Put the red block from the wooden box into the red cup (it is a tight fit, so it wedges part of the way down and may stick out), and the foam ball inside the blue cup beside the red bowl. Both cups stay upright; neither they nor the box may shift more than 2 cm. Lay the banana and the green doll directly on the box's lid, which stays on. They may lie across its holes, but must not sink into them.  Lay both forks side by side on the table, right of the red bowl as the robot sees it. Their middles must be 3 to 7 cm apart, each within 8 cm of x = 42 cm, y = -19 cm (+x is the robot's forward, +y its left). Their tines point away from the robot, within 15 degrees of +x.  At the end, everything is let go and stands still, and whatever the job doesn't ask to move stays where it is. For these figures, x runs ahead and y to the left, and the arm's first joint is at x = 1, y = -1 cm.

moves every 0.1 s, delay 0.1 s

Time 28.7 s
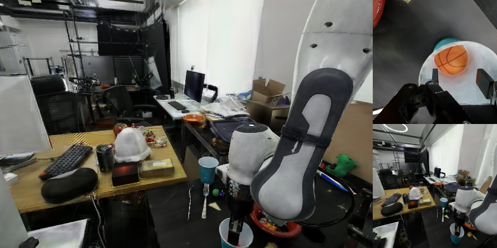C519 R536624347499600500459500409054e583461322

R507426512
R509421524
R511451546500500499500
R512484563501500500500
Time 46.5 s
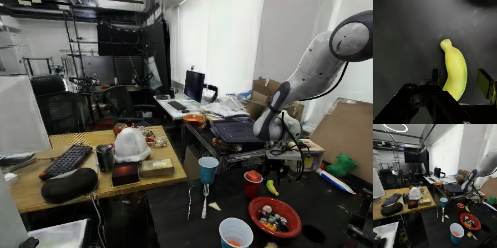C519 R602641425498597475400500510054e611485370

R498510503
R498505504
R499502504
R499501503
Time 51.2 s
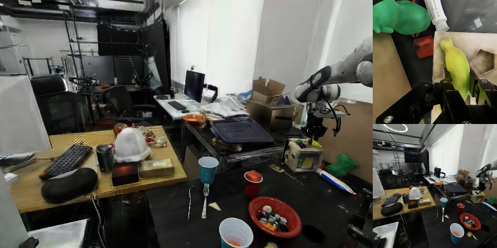C519 R676610474500597476400499497026e650499382

R502498498
R501498497
R501499498
R500499498
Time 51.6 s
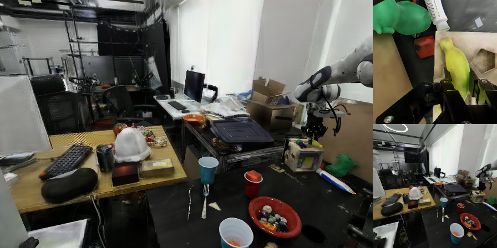C519 R676610474501597476400500498026e651500382

hold
hold
hold
R500500500500500501516
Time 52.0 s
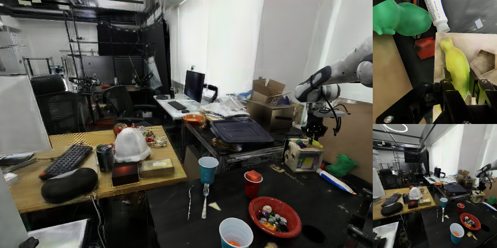C519 R676610474501597475400501497026e651500382

R500500500500500501516
R500500500500500500516
R500499500500500500507
R499486500
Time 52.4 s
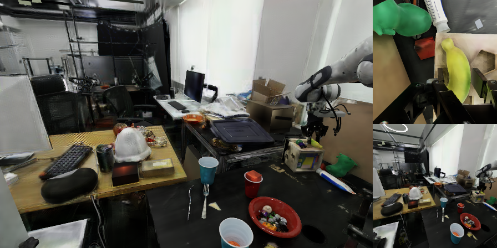C519 R676610474501597475400500498042e651500382

R499473500
R492448496
R485427491501501500500
R459435477
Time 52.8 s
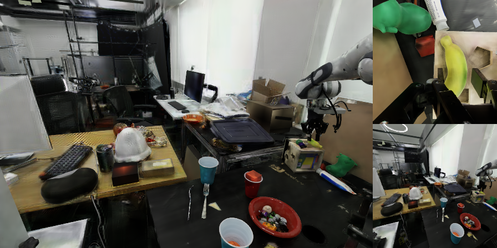C519 R676603475501597476400500497042e650496381

R436450462501502500500
R419478449501502499500
R412501443502502499500
R413514439503503499486
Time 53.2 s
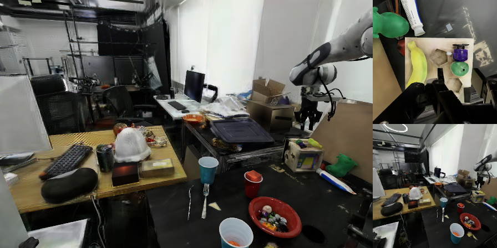C519 R658589472500598478400499498042e641479377

R417518439504503499486
R420516441505504500490
R421513444505504501500
R421511446506505501500
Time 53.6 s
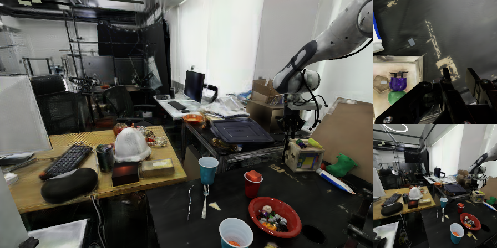C519 R630596458502598480400501499028e627469370

R421511448506506502500
R421512450506506502500
R422512451506506502500
R423513453506506501500
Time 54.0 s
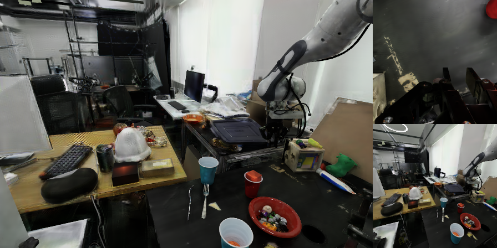C519 R602602446501599483400501501028e617465363

R424513454506506501500
R424513456507506501500
R424514458507506501500
R425516459506506501500
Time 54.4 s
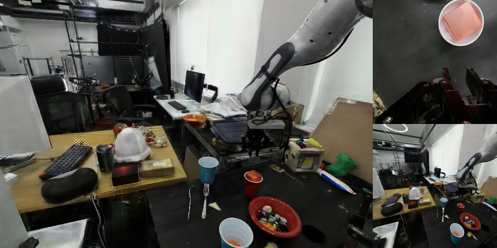C519 R575606433501599488400501503028e606465357

R425519461506506501500
R425522464506506501500
R424523467506505501500
R422524470506505501500
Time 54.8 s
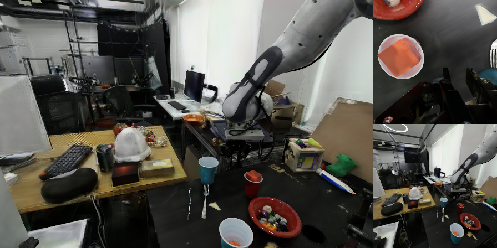C519 R550611419501600492400501506028e596468350

R420524471506505501500
R419526472506505501500
R418528473506505501500
R428541478505504500500
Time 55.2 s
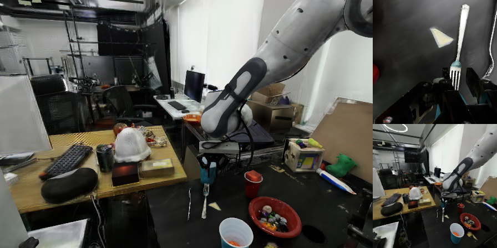C519 R525616407500600496400501508028e585476343

R438552482504504500500
R462555494503503499500
R482554503502502499500
R495537509
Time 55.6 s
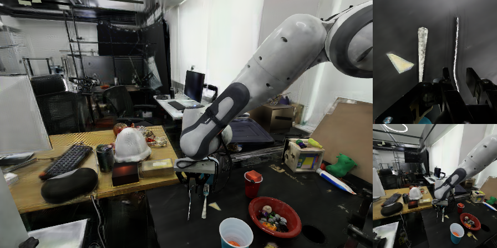C519 R506629399500600498401500511028e577490339

R499520511
R499506511
R500499509
R502498506
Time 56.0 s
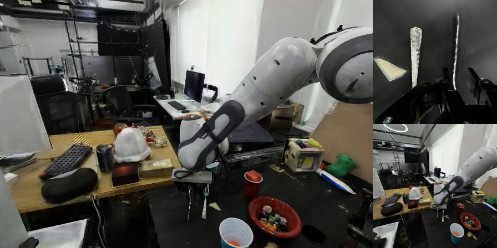C519 R505636400500600499401500511028e576499340

R504499504
R504500503
R504501502
R502501501
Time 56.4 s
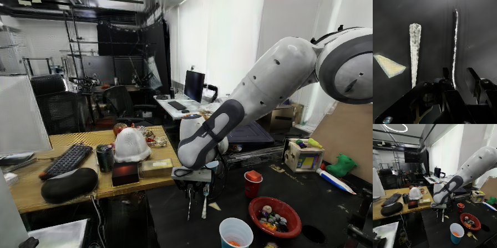C519 R505636402500600499401500511028e576499340

hold
hold
hold
hold
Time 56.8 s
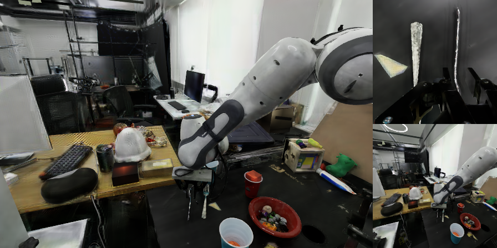C519 R506636402500600499401500512028e576500340

hold
hold
hold
hold
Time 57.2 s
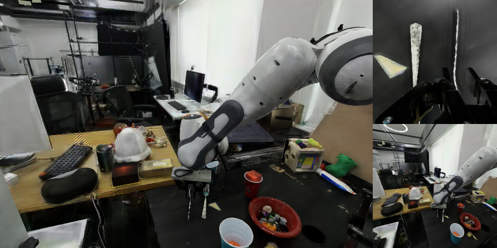C519 R505636402500600500401500512028e576500340

hold
R500508502
R499515503
R498523504
R497528504
R497526505
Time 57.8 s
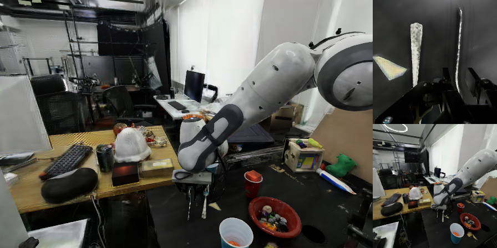C519 R506639402501600500401501512028e576503340

R497522505
R496514506
R496508505
R496503505
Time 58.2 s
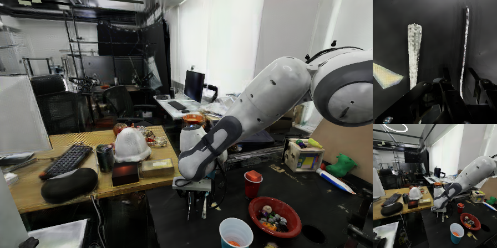C519 R506646402501600500401501511028e576509340

R497501504
R498502503
R499501503
R499501502
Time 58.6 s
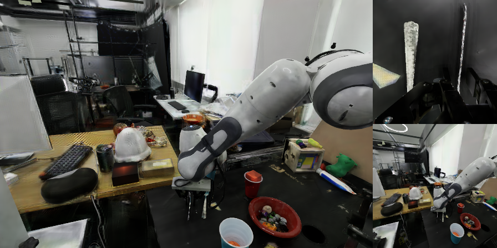C519 R505646403501600500401501511028e576510340

hold
R499501499500502500472
R499501497500501500472
R499502497500501500476
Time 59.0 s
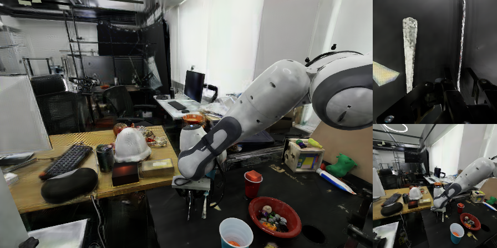C519 R505646404500600500401500512020e576511341

R500502498500500500485
R501502499500500500494
R502502499
R502501499
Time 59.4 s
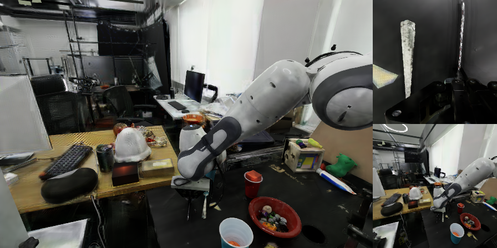C519 R505646403500600500401500513003e576510341

R502501499
R502501499
R502501499
R502501499
R502501499
R502501499
R502501499
R502501499
R502489499
R502477499
R502451499
R501425500
R501403499500496500497
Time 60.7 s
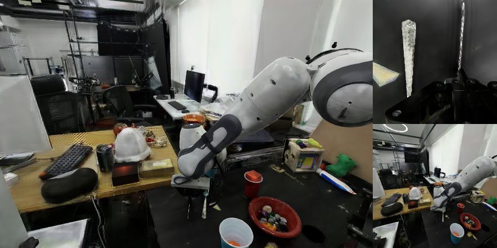C519 R504643404500600500401500513003e576507341

R505390496500493499497
R519388493500489497497
R532391493500488497497
R560415495500486497497
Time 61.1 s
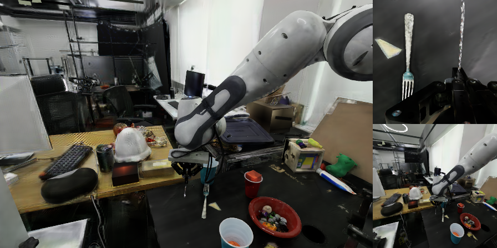C519 R501616405497600500400497508003e578487339

R583437497500485497498
R601466498500484497498
R608485500501484498498
R608496500501483500498
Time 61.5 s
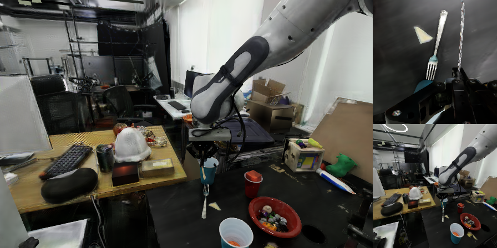C519 R520601406500600499400500495003e586467338

R606499500501482500498
R601498500501482501498
R597497500501482502498
R595496501502482503498
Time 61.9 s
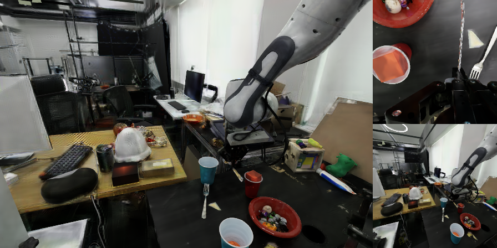C519 R551605408502600498402502479003e596458342

R594496502502482503498
R594496503502482502498
R593496504502482502498
R592497505502482502498
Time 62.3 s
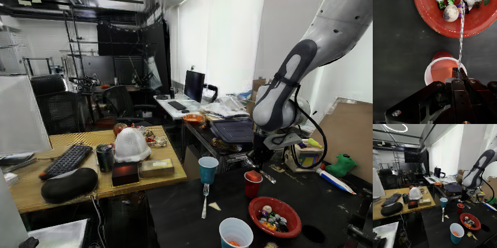C519 R579609409502600498407501464003e607454348

R592497505502483502498
R590504506502484502498
R588510506503484502498
R574530506503485502498
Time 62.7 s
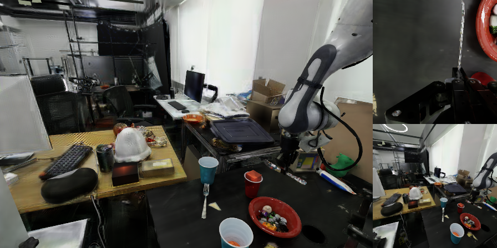C519 R603612410501600497413500451003e619452354

R561549506503486501498
R538567505503489501498
R520579506503491500498
R506571509503494500498
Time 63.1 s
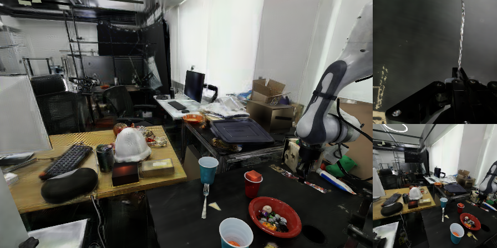C519 R625626409500600497420499440003e631460365

R501559511503496500498
R501538514503497500498
R503520515503497500498
R505507516503498500498
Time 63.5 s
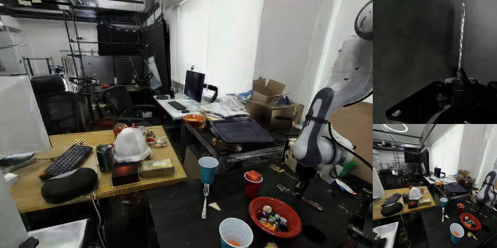C519 R624644408500600497422498438003e630476374

R506501514504498500498
R507499512503498500498
R507499510503498500498
R507499509503498500498
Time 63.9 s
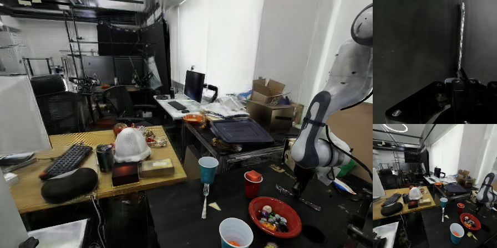C519 R624646410500600497422498438003e630479375

R507499509503498500498
R507499508503498500498
R507499508503498500498
R507499508503498500498
R507499507
R505498505
R503498503
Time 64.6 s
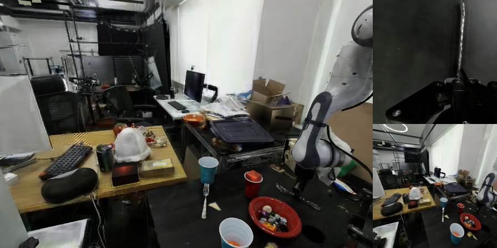C519 R625646411500600499423499436002e631479376

R501499501
hold
hold
hold
R500499500500500499517
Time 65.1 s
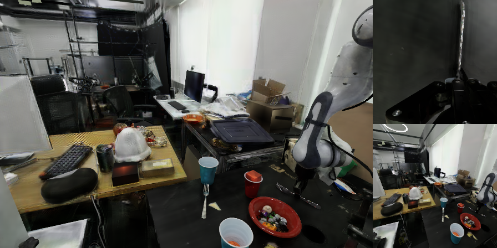C519 R626646412499600500423500436002e632479376

R500499500500500499517
R500499500500500499514
R500499500500500499505
R500486500
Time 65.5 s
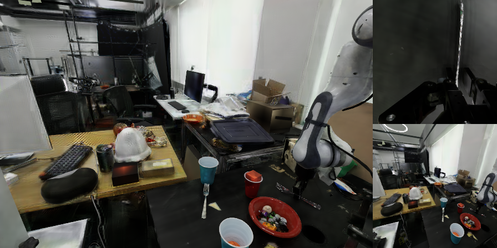C519 R626646412499600500423500436020e632479376

R501473500
R500446500500503499500
R500422496499505499500
R485408491498510499500
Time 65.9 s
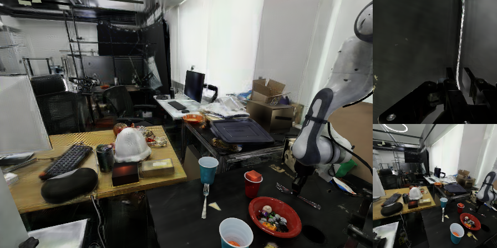C519 R625640414500600502423501436019e631474373

R470402486497514500500
R445419480496518500500
R426439476496520500500
R414463476497521500513
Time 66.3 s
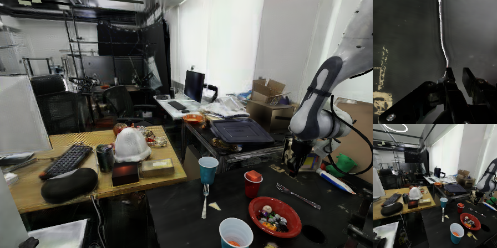C519 R618619416500600503418502443019e627457362

R411479478497522500513
R412489483497524500510
R413492489497525499500
R412494494497525499500
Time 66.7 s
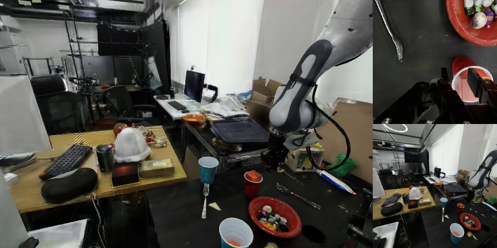C519 R586608410499600502408500461032e612451348

R411496496498525499500
R409499497498525499500
R409500497498525499500
R408505497497524499500
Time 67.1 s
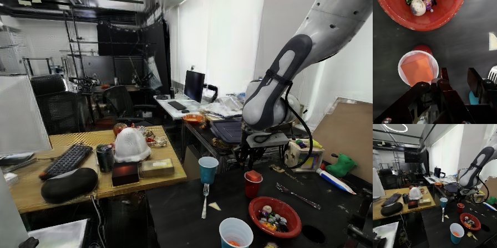C519 R558605407499600502401500483032e600455341

R408510498497523499500
R419534500497521499500
R430556501498520499500
R455579503498516498500
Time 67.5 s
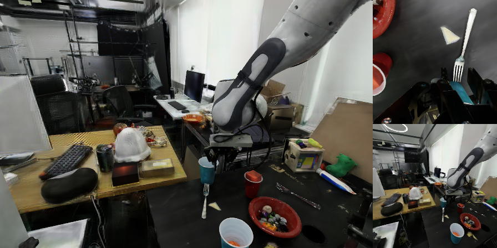C519 R531606406499600502400499503032e588465338

R475593504498513498500
R488584504497509499500
R491568504498506500500
R490541504498505502500
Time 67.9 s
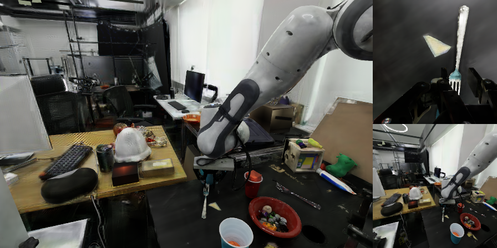C519 R525629406503600502401502512032e580483340

R489520503498504503500
R489507502497504504500
R491501500497504504500
R493501499497504503500
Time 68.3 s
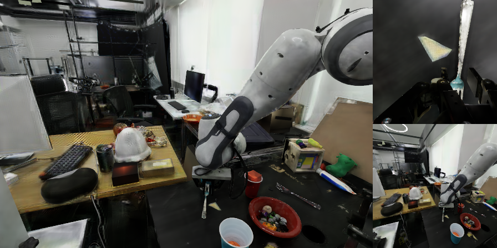C519 R524636407503600503401502513032e578492341

R495502497497503503500
R497503496497502502500
R499503497
R500502498
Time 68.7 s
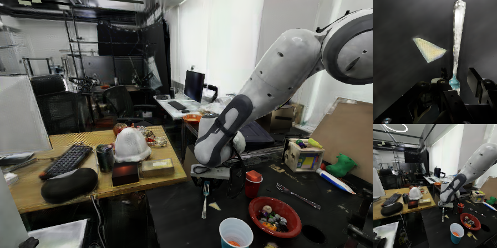C519 R523636407500600501401500516032e578492342

hold
hold
hold
hold
hold
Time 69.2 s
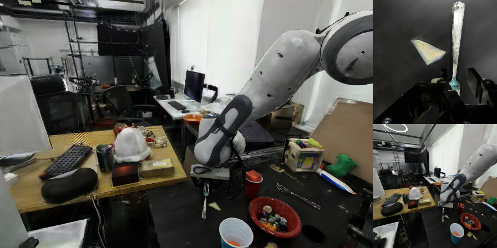C519 R522637407500600500401500516032e579492343

hold
R500507499
R499514500500501499500
R498522500
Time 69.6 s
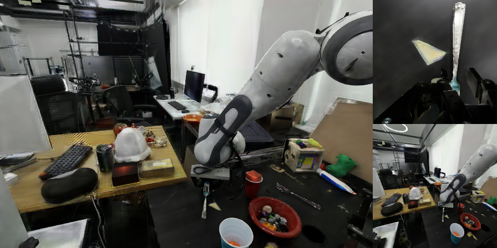C519 R522637406500600500401500516032e579493343

R498527500
R498525501
R497521502
R497514503
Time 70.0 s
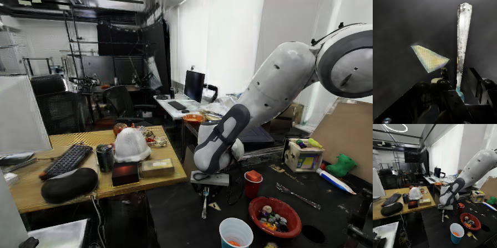C519 R523644406501600499401501515032e578498343

R496508503
R497504503501503501500
R498503502501503501500
R499503502
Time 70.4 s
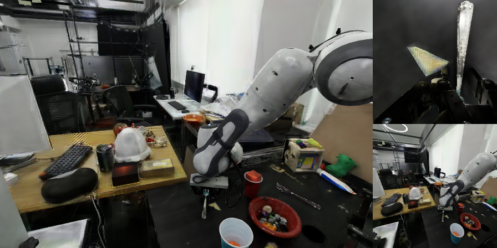C519 R522646406501600499401501515032e578501343

R499503502
R499503501
R499503501
R500503501501501500468
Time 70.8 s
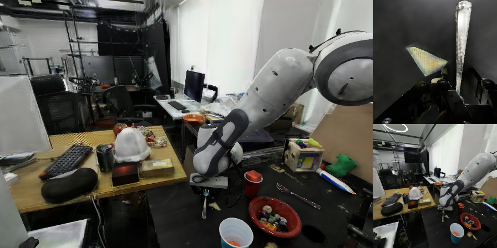C519 R522646406501600499401501517032e578501343

R500503501501500500468
R501503501501500500472
R503503501500500500481
R503501500500500500490
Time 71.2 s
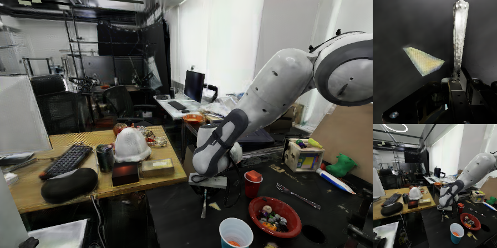C519 R521646406500600499402500518009e578501343

R503500500500499500493
R503500500501499499493
R503500500501499499493
R503500500
R503500500
R503500500
R503500500
R503500500
R503500500
R503500499
R504488494
R505475489
R507449479500498499493
R508423470500496499493
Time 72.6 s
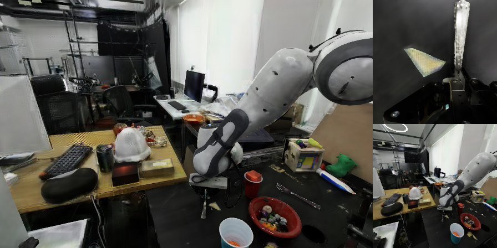C519 R522645406500600500402500517007e578498342

R516400465500492499493
R525388461499488499493
R553398467499484499493
R577412474498482499493
